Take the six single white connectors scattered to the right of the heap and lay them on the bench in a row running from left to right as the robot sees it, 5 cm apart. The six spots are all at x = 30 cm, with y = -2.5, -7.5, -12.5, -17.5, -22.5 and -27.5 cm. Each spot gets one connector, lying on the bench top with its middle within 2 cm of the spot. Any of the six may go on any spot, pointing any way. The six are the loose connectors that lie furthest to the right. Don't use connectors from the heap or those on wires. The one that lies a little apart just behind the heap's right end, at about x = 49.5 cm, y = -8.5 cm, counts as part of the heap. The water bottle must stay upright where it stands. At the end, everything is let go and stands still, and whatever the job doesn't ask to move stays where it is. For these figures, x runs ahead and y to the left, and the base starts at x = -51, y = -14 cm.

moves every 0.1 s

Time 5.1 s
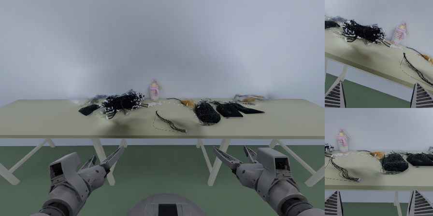C530 R569599338498533594600500502119e553566178 L443604337503536593594467510118e456562173 E500530

R502503518498492492500 E497498
R503507536495484484500
R501504552493478481500
R501502558492475479500
R503500558492475478500
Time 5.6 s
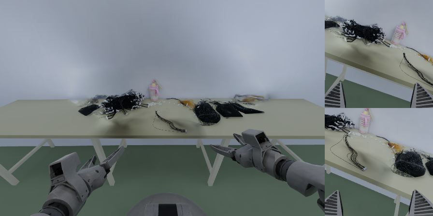C530 R570605357480549585590474536119e584590208 L443604337503536593594467510118e456562173 E500530

R505500554491476478500
R508500547489477480500
R509499543488478482500
R511498539488480483500
R512494537489480484500
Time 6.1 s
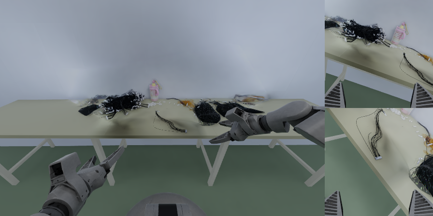C530 R571612375468575557556466576119e619575253 L443604337503536593594467510118e456562173 E500530

R515490535490481486500
R518484535491482488500
R516478534491481490500
R514476534491479491500e483478567
R510476531491478493500e485465564
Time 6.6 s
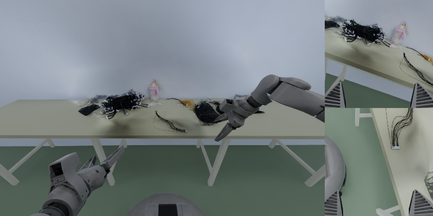C530 R575616383467591526522480595119e622557281 L443604337503536593594467510118e456562173 E500530

R508476528492478494500e489445557
R511473525494477494500e490432550
R514471523495475495500e484423550
R517469521496473494500e476419549
R522467520497470494500e466419551
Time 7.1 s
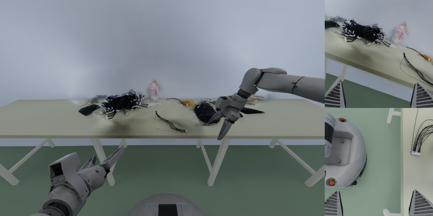C530 R574618384466594501491496599119e616538299 L443604337503536593594467510118e456562173 E500530

R528464519501468492500e459423548
R536459521505466490500e454430545
R540455522509463489500e458441535
R541453523513460487500e464454527
R537453521517457485500e477453515
